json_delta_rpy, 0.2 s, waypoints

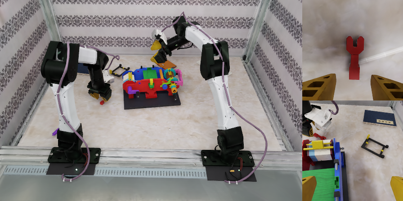R 470 -1 186, 1 86 -52, 100 1 3, 88. L 305 246 35, 4 -1 -100, -37 -93 0, 38. Camera -534 -14 820, 73 2 -69, 2 -100 0

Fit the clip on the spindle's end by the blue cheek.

{"right": {"position": {"x": 0.1, "y": 0.0, "z": 0.1}, "grip": 0.94}, "left": {"position": {"x": -4.3, "y": 0.6, "z": -17.9}, "rotation": {"roll": 0.4, "pitch": 2.3, "yaw": -0.4}}}
